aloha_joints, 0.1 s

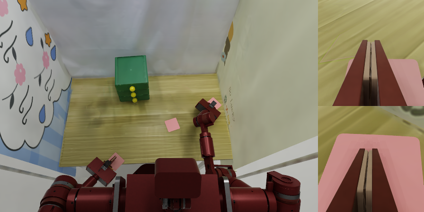R joints 123 -112 -79 -57 -67 52 62, 571 -309 18, 63 -50 -59, -66 -75 -7, 0. L joints 129 68 -62 -108 25 2 -17, 221 288 45, 73 -50 -46, -61 -79 -9, 0. Camera -1 53 1313, 40 -1 -92, 0 -100 1
[2.255, 1.192, -1.090, -1.890, 0.433, 0.038, -0.288, 0.00, 2.151, -1.955, -1.371, -0.999, -1.176, 0.907, 1.085, 0.00]

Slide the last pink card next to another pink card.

[2.255, 1.192, -1.090, -1.890, 0.433, 0.038, -0.288, 0.00, 2.144, -1.959, -1.378, -1.008, -1.167, 0.921, 1.079, 0.00]
